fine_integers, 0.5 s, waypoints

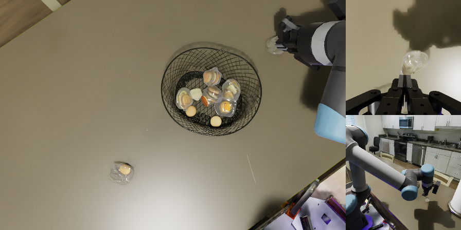R 497 -279 95, 37 8 -93, -91 -18 -38, 1. Camera 412 60 1004, 10 -7 -99, -57 -82 0
49650,-27860,9501,-21823,17866,-3494,133

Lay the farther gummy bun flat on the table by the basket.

50933,-14813,21840,-19660,21898,1935,47
